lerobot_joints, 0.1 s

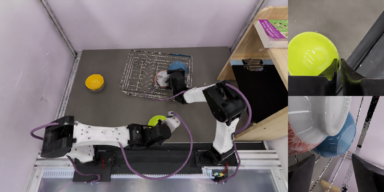R joints 28 113 54 33 26 -78, 477 -165 76, 90 1 -43, 43 0 90, 70. L joints -81 85 49 -8 -22 -18, 110 -59 98, 47 -60 -65, -80 -61 -2, 5. Camera -110 20 854, 49 3 -87, 0 -100 -4
{"right_j1.pos": 28.3, "right_j2.pos": 113.2, "right_j3.pos": 53.5, "right_j4.pos": 32.7, "right_j5.pos": 25.5, "right_j6.pos": -78.3, "right_grip.pos": 79, "left_j1.pos": -81.3, "left_j2.pos": 85.0, "left_j3.pos": 48.7, "left_j4.pos": -8.0, "left_j5.pos": -22.4, "left_j6.pos": -18.1, "left_grip.pos": 6}

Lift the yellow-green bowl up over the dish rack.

{"right_j1.pos": 28.5, "right_j2.pos": 115.0, "right_j3.pos": 54.8, "right_j4.pos": 34.2, "right_j5.pos": 26.4, "right_j6.pos": -78.6, "right_grip.pos": 78, "left_j1.pos": -81.2, "left_j2.pos": 82.6, "left_j3.pos": 49.1, "left_j4.pos": -8.3, "left_j5.pos": -22.6, "left_j6.pos": -18.2, "left_grip.pos": 0}
